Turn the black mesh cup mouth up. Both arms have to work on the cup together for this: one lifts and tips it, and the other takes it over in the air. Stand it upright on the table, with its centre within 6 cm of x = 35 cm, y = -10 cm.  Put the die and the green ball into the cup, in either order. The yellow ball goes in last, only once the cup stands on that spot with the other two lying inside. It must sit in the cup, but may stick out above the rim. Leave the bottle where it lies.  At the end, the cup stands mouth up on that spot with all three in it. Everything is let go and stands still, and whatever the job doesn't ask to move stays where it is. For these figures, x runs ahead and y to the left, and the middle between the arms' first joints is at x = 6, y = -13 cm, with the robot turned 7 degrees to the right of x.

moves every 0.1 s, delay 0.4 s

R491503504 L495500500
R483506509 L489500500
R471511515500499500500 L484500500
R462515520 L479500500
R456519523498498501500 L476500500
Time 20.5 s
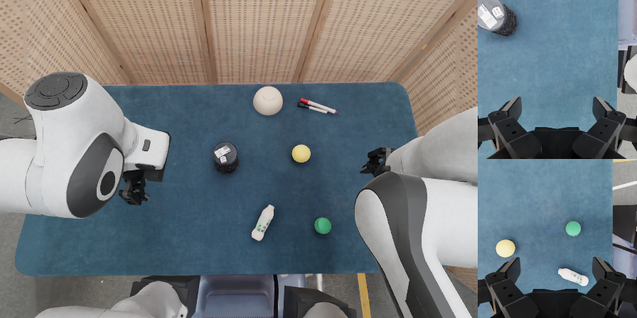C570 R568642282500600504491504401085e555560162 L446648292500600495490495401085e432560179

R455521525497499502500 L475500499
R455521526497499502500 L477500498
R456520528497499502500 L479500498
R455519528498499502500 L484500498
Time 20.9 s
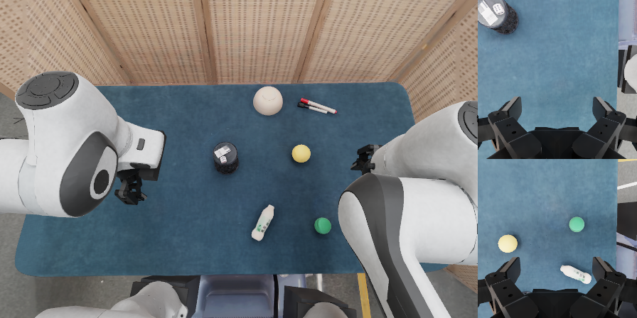C570 R561644285501600505492505400085e555560164 L443648293501600495491495401085e432560179

R455519527498499502500 L488500497
R454519526498499502500 L492500497
R454519526498499502500 L493500497
R454519526497500503500 L493500497
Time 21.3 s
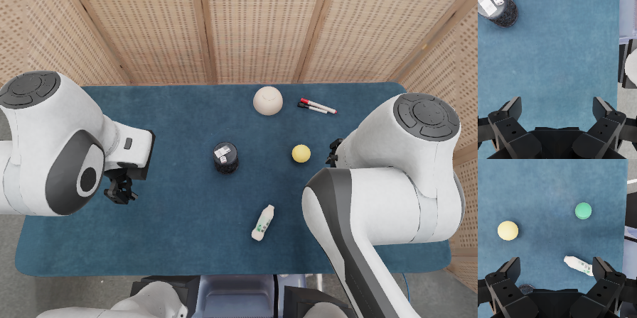C570 R550648291502600504495504400085e556556172 L438648293501600495491495400085e432560179

R454519526497500503500 L493500497
R454520526497500503500 L494500497
R454520526498499502500 L496500497
R454520526498499502500 L498500497
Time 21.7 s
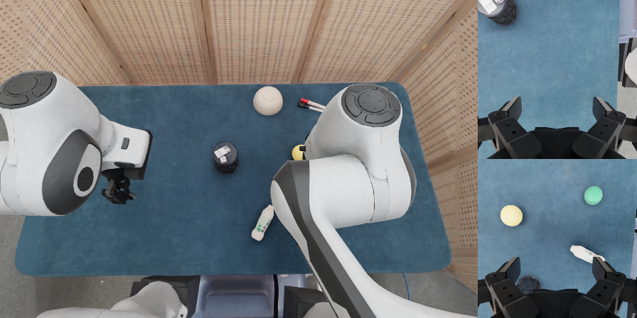C570 R538653297502600504497504400085e555554182 L437648293501600495491495400085e432560179

R454520526498499502500 L499500497
R455520526 L500500497
R456520526498499501500 L500500497
R458521527 L500500498
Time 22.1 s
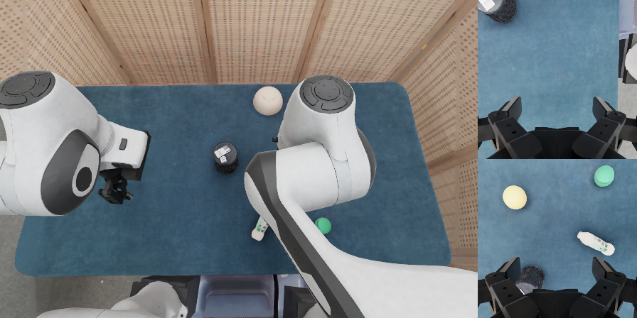C570 R526657303501600503498503400085e554552193 L436648293500600495490495401085e432560178

R459522527498499499500
R461523527
R462524526499498499500
R466524524
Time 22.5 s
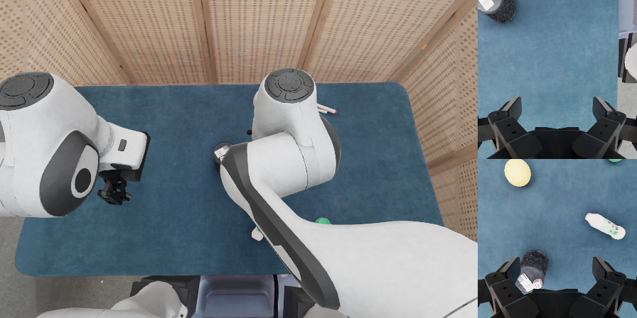C570 R513661309499600502499502400085e552552204 L436648293500600495490495401085e432560178

R471523521
R477521518
R481518515
R483517514
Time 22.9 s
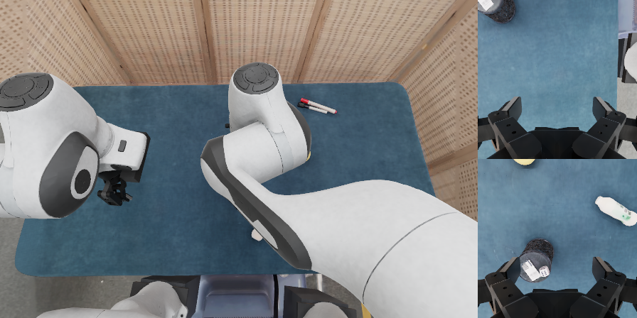C570 R502666314499600501500501400085e551554216 L436648292500600495490495401085e432560178

R484516513
R484516512
R484517511
R487514510
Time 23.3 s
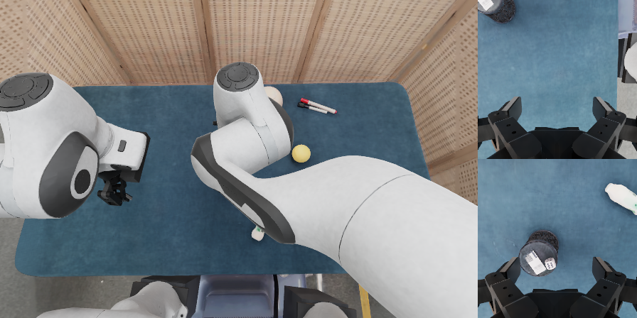C570 R496671318499600500501500400085e549557224 L436648292500600495490495401085e432560178

R488514509
R490513509
R491513509
R491512508
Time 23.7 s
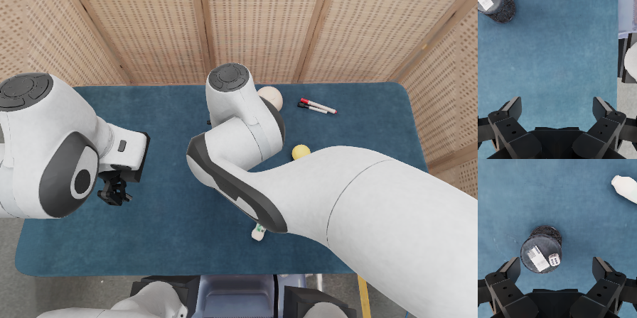C570 R492674320499600500501500400085e548558229 L436648292500600495490495401085e432560178

R491512508
R491512508
R492511507
R493510507
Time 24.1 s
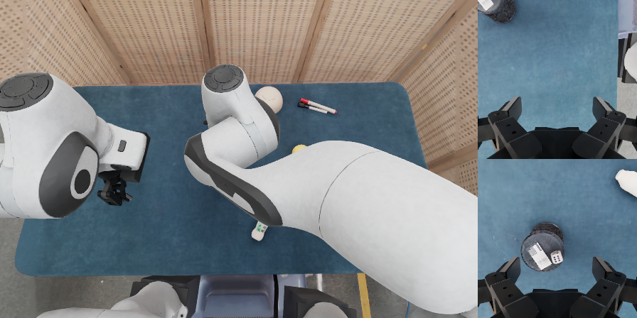C570 R490676321499600500501500400085e548560231 L436648292500600495490495401085e432560178

R495508506
R496507506
R497506505
R497506505
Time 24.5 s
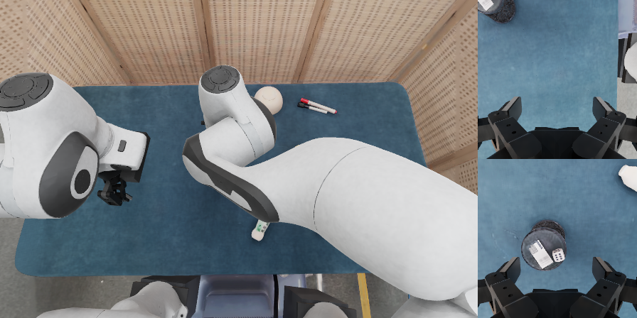C570 R489678322499600500501500400085e547561233 L436648292500600495490495401085e432560178

R497505504
R498504503
R499502502
hold
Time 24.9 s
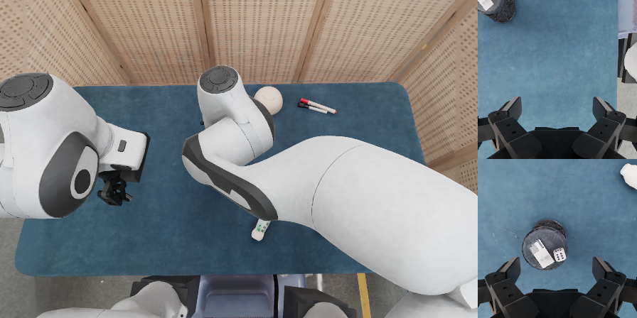C570 R488679322499600500501500400085e547561234 L436648292500600495490495401085e432560178

hold
R502499500
R502499499
R502499499
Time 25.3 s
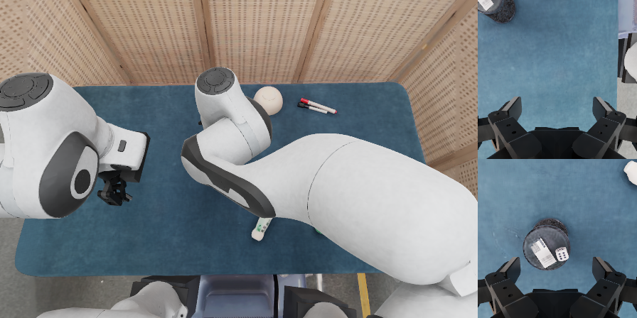C570 R487680323500600500501500400085e546562236 L436648292500600495490495401085e432560178

R502499499
R502499499
R501499499
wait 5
R501499499
R501499499
R501499499
R501499499
R500503497500494499460
R499507496500488499460
R497512493499481500460
R495516492499478500472
R495519493499479501488
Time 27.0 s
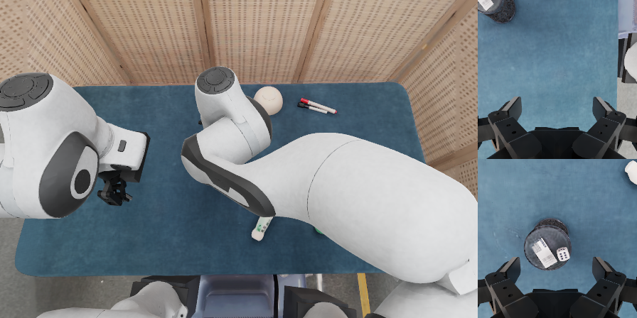C570 R487680324500600500501500400084e546562236 L436648292500600495490495401085e432560178

R493521495499481501500
R493522497499486502500
R494521499499490502500
R494520500499493502500
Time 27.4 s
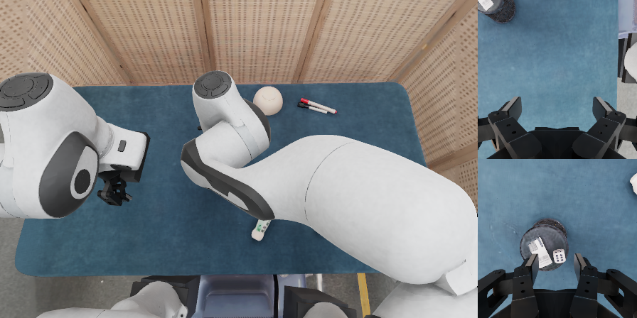C570 R487682322502600501517500401041e546562236 L436647292500600495490495401085e432560178

R495517500499495502500
R495516501499496502500
R495516501499497502500
R496515501499497502500
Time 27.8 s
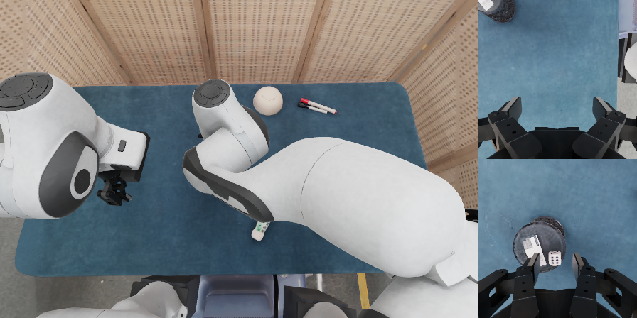C570 R487686321502600501528500404040e546563237 L436647292500600496490496401085e432560178

R496513501499497502500
R496511501499497502500
R497509501499497501500
R497508501
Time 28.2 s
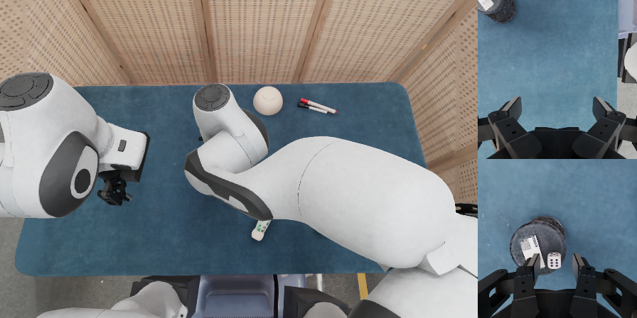C570 R487688321502600501530500405040e545564239 L436648292500600495490495401085e432560178

R497507501
R496507501
R496507501
R497505502
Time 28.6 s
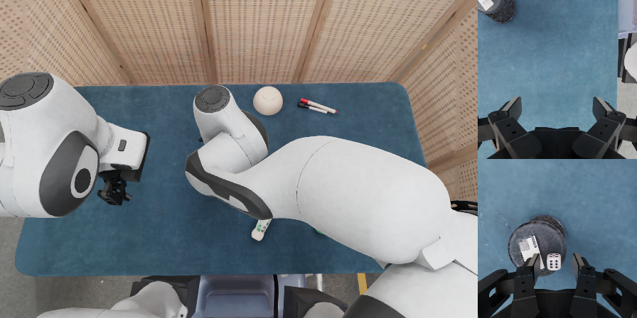C570 R487690321502600501530500405040e545564239 L436648292500600495490495401085e432560178

R497503502
R498500502
R499498503
R500497503
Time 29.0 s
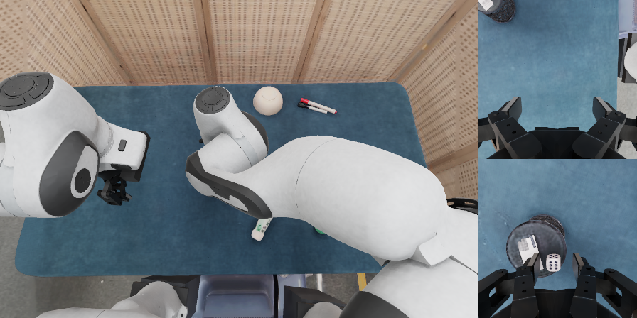C570 R486691320501600500532500405040e545565240 L436648292500600495490495401085e432560178

R501498502
hold
hold
hold
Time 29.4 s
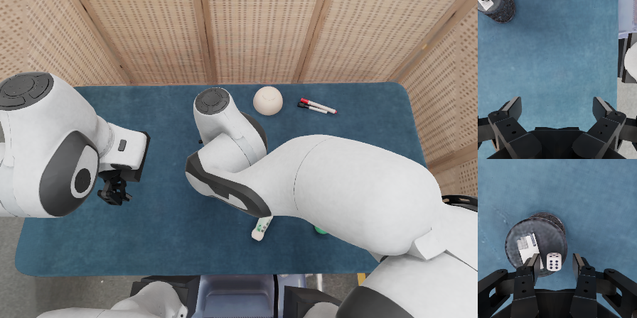C570 R485692321500600500533500405040e545565241 L436648292500600495490495401085e432560178

hold
hold
hold
hold
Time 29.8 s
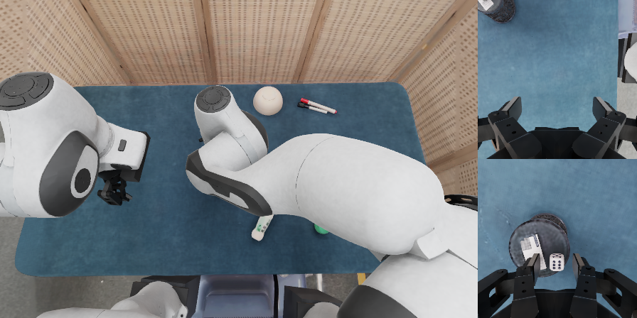C570 R486691321500600500532500405040e545565241 L436648292500600495490495401085e432560178

R501499499500501500460
R500499499500501500460
R500499499500501500461
R500499499500501500477
R500500499500501500484
R500500499500501500484
R500489499500501500484
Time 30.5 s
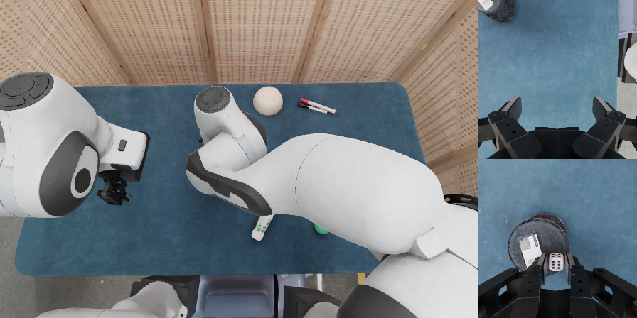C570 R486692321500600500532500405019e545565241 L436648292500600495490495401085e432560178

R500478499
R505465495500502501490 L507506505
R510453491500503503490 L514511511501499500500
R510459489499503503490 L514512511
R519466480499504506490 L522518519501497500500
R526475470499505508490 L528523524501496500500
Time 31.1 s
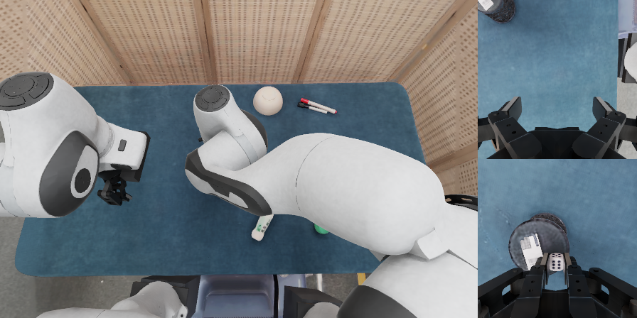C570 R486690321501600500532500405016e546565240 L436648292500600495490495401085e432560178

R534483462498507509490 L534527529501495500500
R539485460499508510490 L538530531501495499500
R540485460501509510490 L540531532501495498500
R540485461502509510490 L540530533501495498500
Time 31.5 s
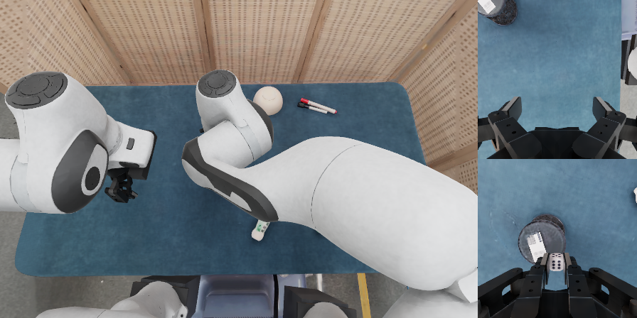C570 R488679321498600499529500404016e548561233 L439650295499600496489496401085e432558182

R540485463503509510490 L539529533501495498500
R539485464503509510490 L539528533501494498500
R536486469504508509490 L539528533501494497500
R532487472504508508490 L540528532501494497500
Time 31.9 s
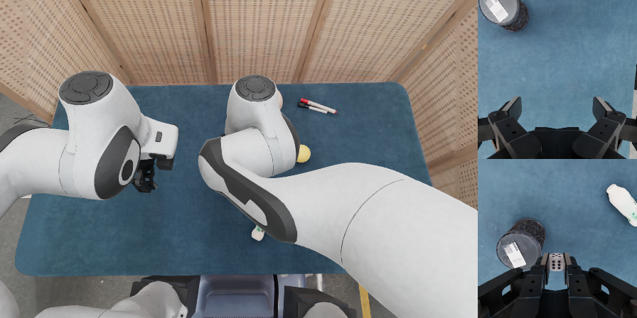C570 R497676311488599494521497402016e550556221 L447658302498600497492497400085e433555192

R526489477503506507490 L539529531501494497500
R521490479503505507490 L538529531502494497500
R518491481502505506490 L534527528502495497500
R516492482502505506490 L530524524501495497500
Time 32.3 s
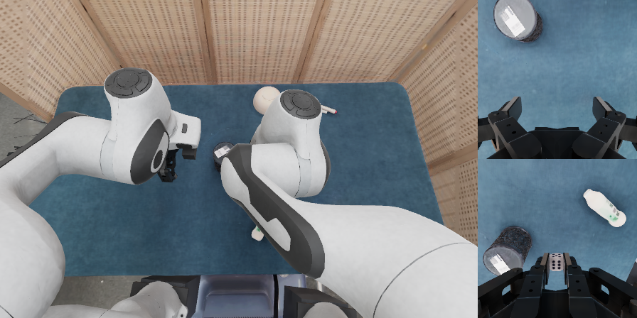C570 R507673302479598495513498401016e552553207 L457666311497600498494498400085e436552206

R516491482501504506490 L524520520501496498500
R516491481502504507490 L520517518501496498500
R516490481502504507490 L518515516502496498500
R516490481502504507490 L516514515502497498500
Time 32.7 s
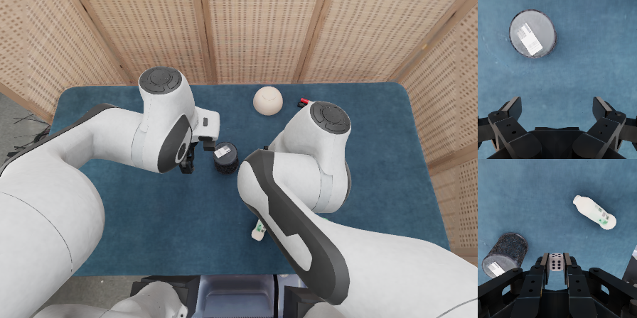C570 R513671297475597497508499400016e552552199 L466674318498600499497499400085e439552219

R514491482502504507490 L515515513502497499500
R511491484502503506490 L514515513502497499500
R507493487502503505490 L511511511502497499500
R504494490502502505490 L510510510502498499500
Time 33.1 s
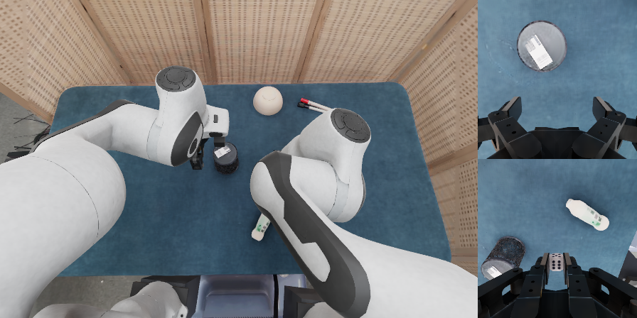C570 R518670294472596497505498400016e553552194 L471679322499600498498498400085e441553228

R501495493502501504490 L509509510502498499500
R500496494502501504490 L508509509503498499500
R500496495502501504490 L508508509503498500500
R500496495502501504490 L508508508503498500500
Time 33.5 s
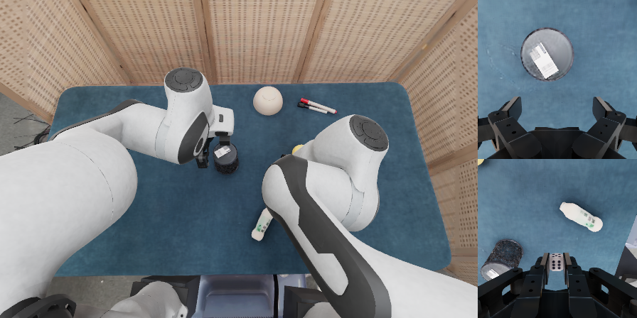C570 R521669291469595498502498400016e554553189 L474683324499600498499498400085e442554232

R501496495502500503490 L508508508502498499500
R501497496 L508508508502498499500
R499497497 L507506508502498499500
R498499498 L506504507502498499500
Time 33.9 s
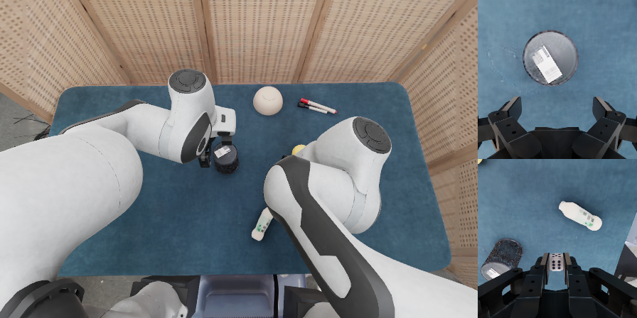C570 R521668291468595498501498400016e554553188 L475685325499600498499498400085e443555235

R497500499 L505502506502498499500
R498501501 L504500505503498499500
R499501502 L504500505503498499500
R500501502 L504500505503498499500
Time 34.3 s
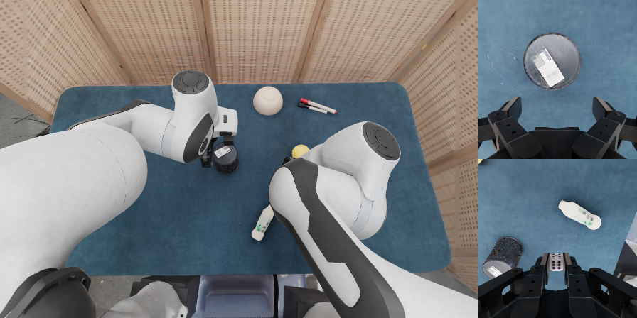C570 R522667289466594500501500400016e554553185 L476687326499600498499498400085e443556237

R500501502 L503500503
R500501502
R500501502
R500501502 L497501500
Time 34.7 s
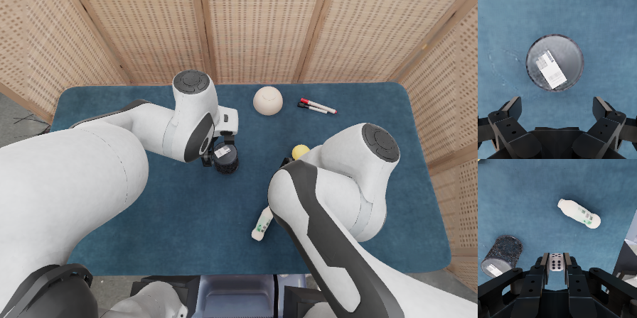C570 R521667289466594500502500400016e554553184 L476687327500600499500499400085e443556238

R500501502 L497501500
R500501502 L497501499
R500501502 L498501499
R499501502
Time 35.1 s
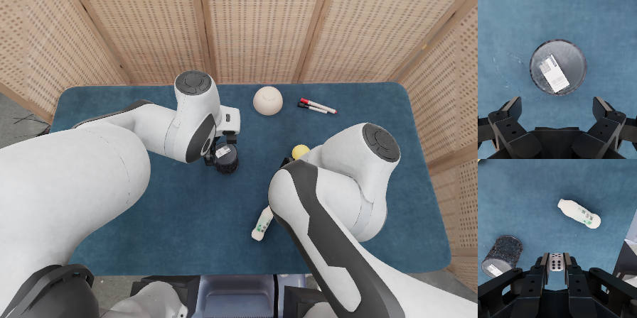C570 R521667289466594500502500400016e554553184 L478687328500600500501500400085e444556238

R499501502
R500501502
R499501502
R500500502
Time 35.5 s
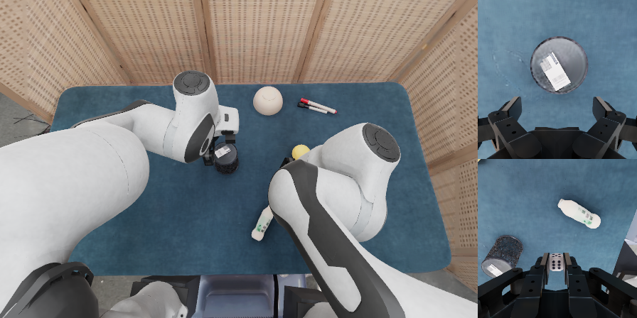C570 R521667289466594500502500400016e554553184 L477687328500600500501500400085e443556238

hold
hold
hold
hold
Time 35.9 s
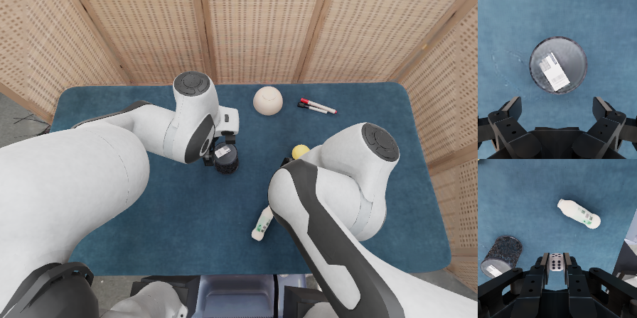C570 R521667289466594499502500400016e555553185 L477687328500600500501500400085e443556238

hold
L501509499
L502518499
L502526499
L503530499
L504530500
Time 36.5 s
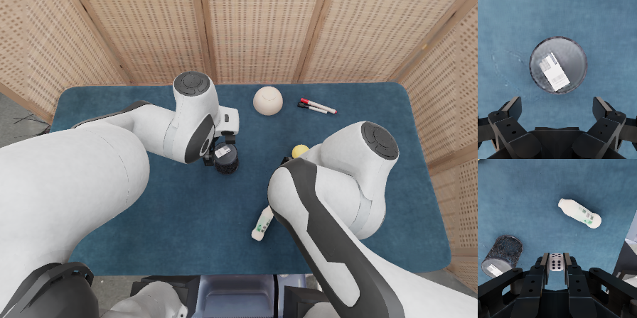C570 R521667289466594499502500400016e555553185 L477687328500600500501500400085e443556238

L505527501
L508522502
L512517502
L517512502
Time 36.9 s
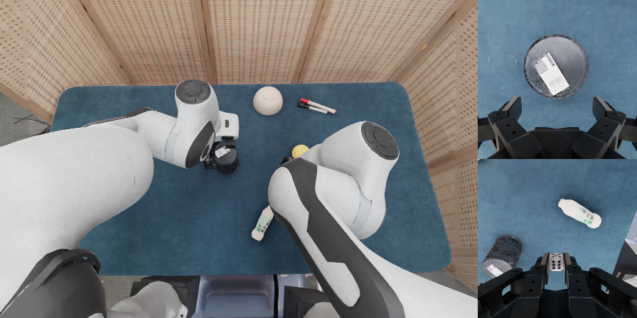C570 R521667289466594499502500400016e555553185 L477693327500600501500501400085e444557241

L520508503
L518505504
L517503505
L515503506
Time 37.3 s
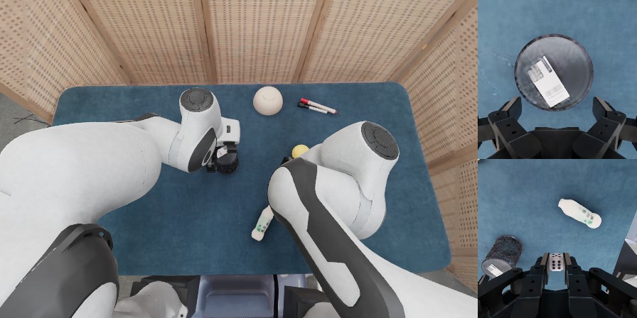C570 R521667289466594499502500400016e555553185 L478700326500600501500501400085e445559246

L515504506
L514504505
L514505505
L515505505
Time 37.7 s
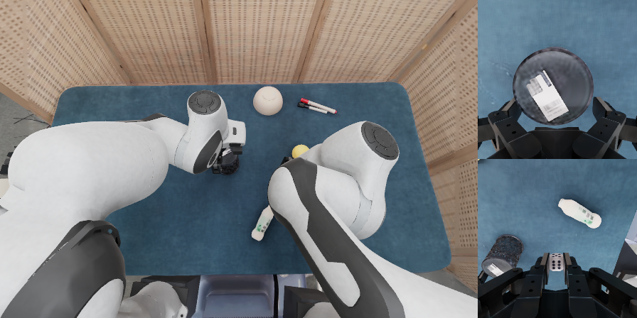C570 R521667289466594499502500400016e555553185 L482701326500600501500501400085e446560247

L514504505
L511504505
L508503504
L506503504
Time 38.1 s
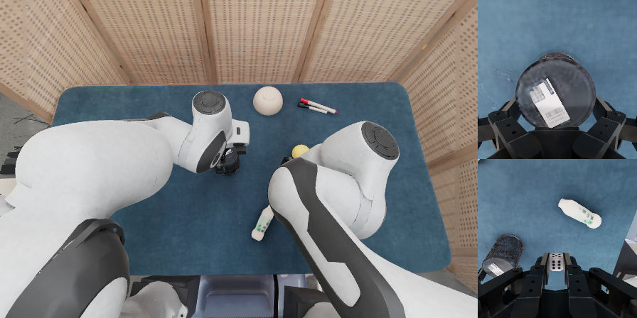C570 R521667290466594499502500400016e554553185 L484701326500600501500501400085e447561248

L505502504
L505502504
L505502504
L503502503
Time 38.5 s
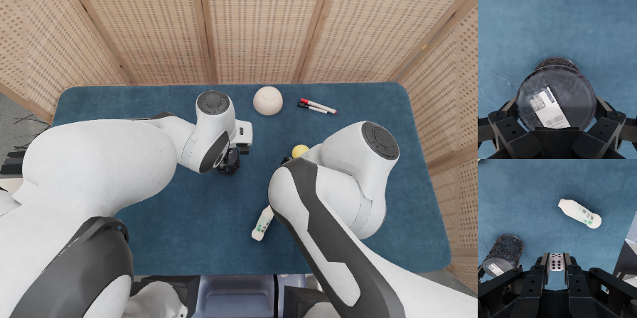C570 R521667290466594499502500400016e554553185 L486702326500600501500501400085e448561249

L501502502
L498501501
L497499500
L497498499
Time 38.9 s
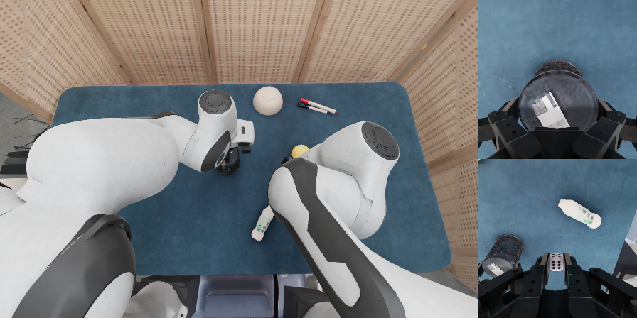C570 R521667290466594499501500400016e554553185 L488702327501600501501501400085e448562250

L498498499
L499498499
L499498499
L500498499
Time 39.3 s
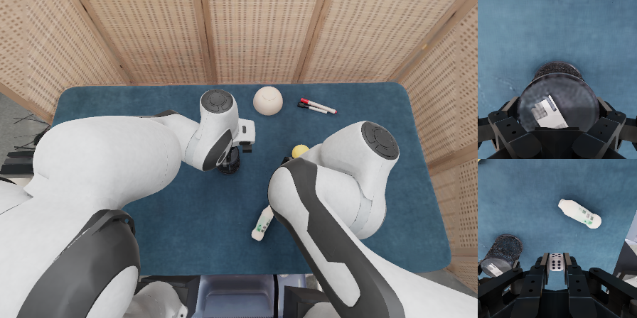C570 R521667290466594499502500400016e554553185 L488703328500600500501500400085e448562251

L499498499
L499498499
L499498499
L499498499
L499498499
L499498499
L499498499
L499498499
L499498499
L499498499
L499498499
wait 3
L500501498500500500460
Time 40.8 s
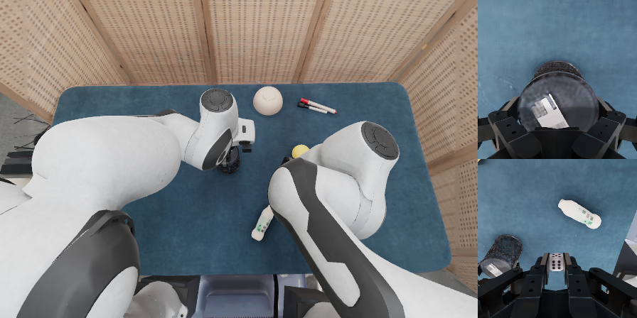C570 R521667289466594499502500400016e554553185 L488702328500600500501500400085e448562251

L500501498500500500460
L500501498500500500460
L500503498499500500460
L500493499499500500460
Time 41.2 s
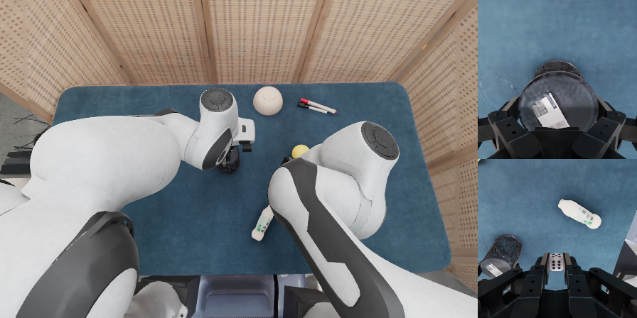C570 R521667289466594499502500400016e554553185 L487702328500600500501500400085e448562250

L501481501500500500460
L501466501
L502453501500500499490
L503454501
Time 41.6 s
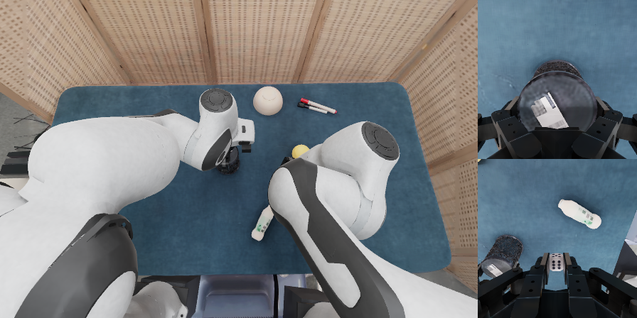C570 R521667289466594499502500400016e554553185 L487702327500600500501500400080e448561249

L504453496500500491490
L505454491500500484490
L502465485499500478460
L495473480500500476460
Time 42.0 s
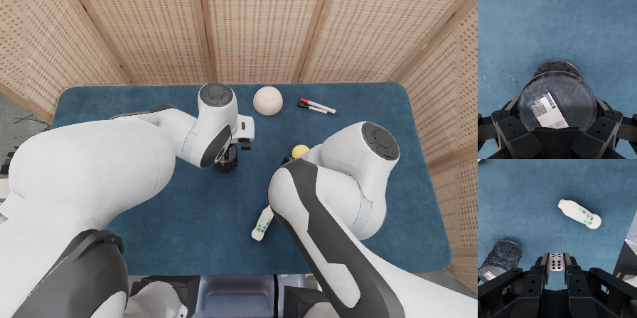C570 R521667289466594500502500400016e554553185 L486695327498600500501500400080e447559245

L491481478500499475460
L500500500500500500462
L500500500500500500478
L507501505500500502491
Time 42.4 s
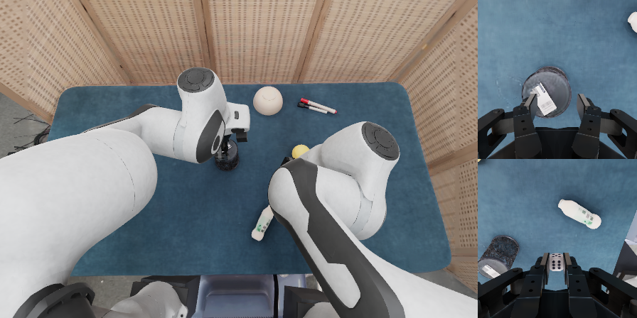C570 R521667289466594500502500400016e554553185 L488682325513599500500500400043e444555235

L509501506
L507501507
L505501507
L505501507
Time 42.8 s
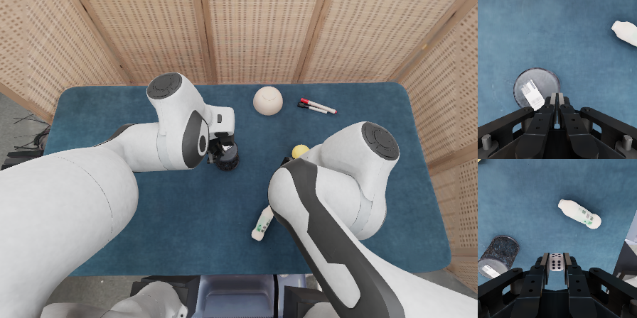C570 R521667289466594499502500400016e554553185 L486679322523597499499500400001e442554228

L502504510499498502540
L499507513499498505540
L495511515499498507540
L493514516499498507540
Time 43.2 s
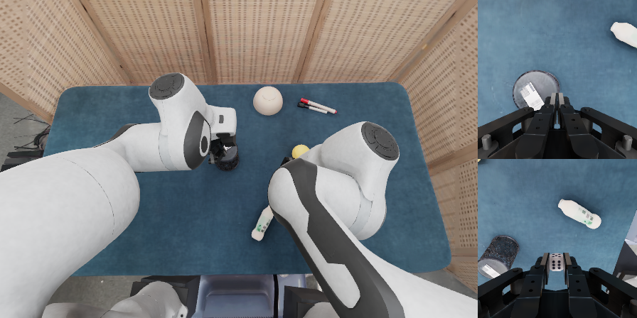C570 R521667289466594499502500400016e554553185 L486679321523597499499500400001e442554228

L492516516499498507540
L492516517499498507540
L492516517499498508531
L493515517500499507518
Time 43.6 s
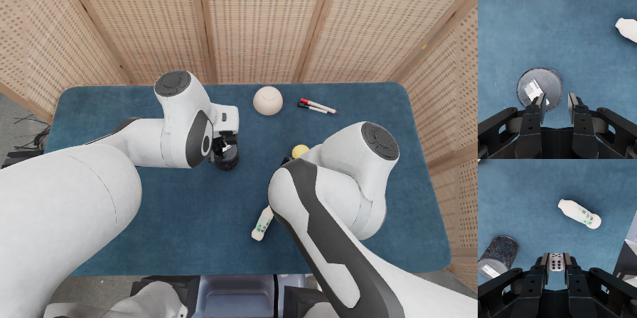C570 R521667289466594499502500400016e554553185 L485679323518598500500500400034e442554230

L495512514500499505506
L495511513499499504500
L494511512499498504500
L493510513499498505500
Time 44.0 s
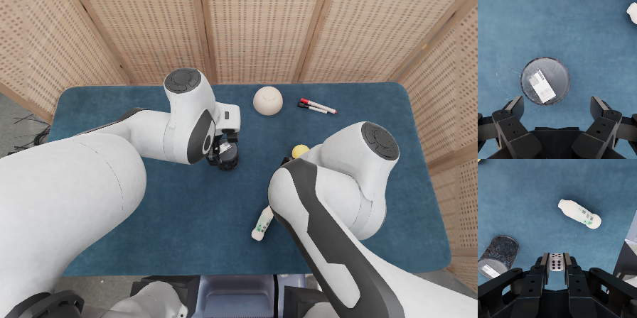C570 R521667289466594499502500400016e554553185 L483682326510600500501500400082e443555234

L494509511499499504500
L495510511499499504500
L494510511499499504500
L495509509499499503500
